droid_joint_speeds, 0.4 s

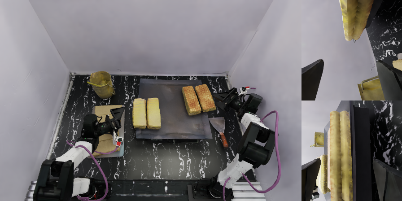R joints -27 110 67 11 -57 43, 463 -373 149, 79 53 -29, -3 -44 -90, 87. L joints -5 78 27 27 50 116, 351 164 159, 52 -82 -24, -4 26 -97, 87. Camera -82 31 985, 53 -2 -85, 0 -100 3

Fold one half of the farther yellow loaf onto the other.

[0.03, 0.07, 0.09, -0.07, -0.09, 0.02, 0.07, 0.00, 0.00, 0.00, 0.00, 0.00, 0.00, 0.01]
